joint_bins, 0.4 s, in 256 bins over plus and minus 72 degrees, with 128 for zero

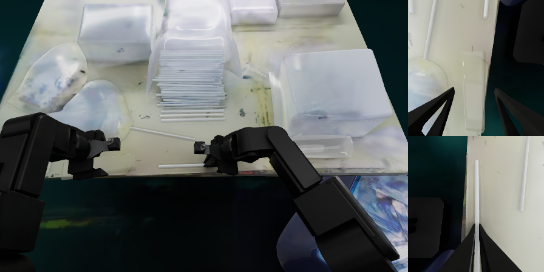R joints -63 -4 45 -31 -31 66 48, 553 99 623, -2 57 -82, 100 3 0, 6. L joints 80 -38 -79 35 4 -83 3, 552 385 659, 7 -27 -96, -99 -10 -4, 74. Camera 331 123 1280, 43 -2 -90, -2 -100 2

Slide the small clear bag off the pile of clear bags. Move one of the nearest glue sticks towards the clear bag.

127 128 129 130 129 130 126 47 128 128 128 128 128 128 128 190
